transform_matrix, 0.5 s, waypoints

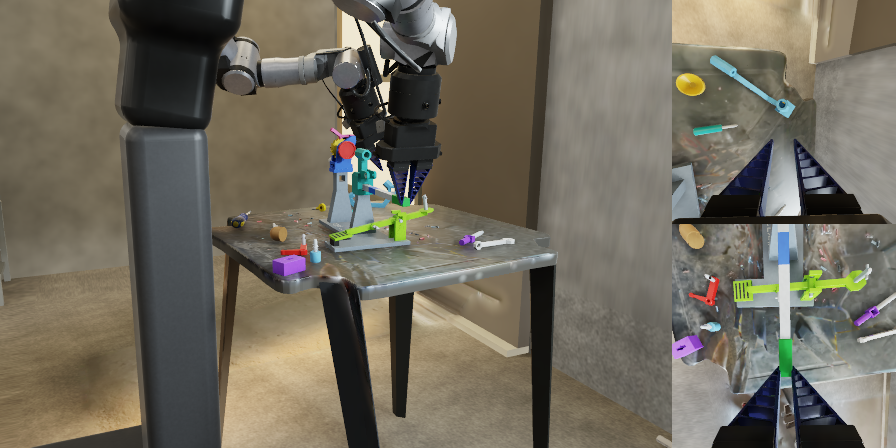R 349 -197 121, 3 26 -96, 100 -4 2, 16. L 541 247 127, 45 18 -88, 89 5 46, 30. Camera -218 -1180 325, 39 90 -22, 92 -40 0
right matrix: 0.035 0.999 0.025 0.349 0.964 -0.041 0.264 -0.197 0.265 0.015 -0.964 0.121; gripper: 0.016
left matrix: -0.122 0.886 0.448 0.541 0.983 0.046 0.176 0.247 0.135 0.462 -0.876 0.127; gripper: 0.030

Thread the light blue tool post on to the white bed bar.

right matrix: 0.035 0.999 0.026 0.349 0.964 -0.041 0.264 -0.196 0.264 0.015 -0.964 0.121; gripper: 0.000
left matrix: -0.272 0.859 0.434 0.544 0.957 0.195 0.213 0.265 0.098 0.473 -0.876 0.116
